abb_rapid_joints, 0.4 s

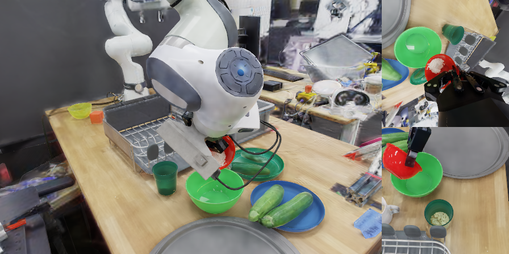R joints -24 22 2 -121 61 124 -81, 577 -63 188, 28 67 -68, -32 74 59, 6. Camera 238 -529 493, 51 75 -42, 81 -58 -5
MoveAbsJ [-24.1,22.2,2.4,-120.8,61.1,124.0,-81.3], vmax, fine, tool0;
g_MoveTo 6.2;

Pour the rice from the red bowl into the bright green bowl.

MoveAbsJ [-33.0,29.0,4.1,-120.2,74.0,111.5,-97.7], vmax, fine, tool0;
g_MoveTo 0.1;
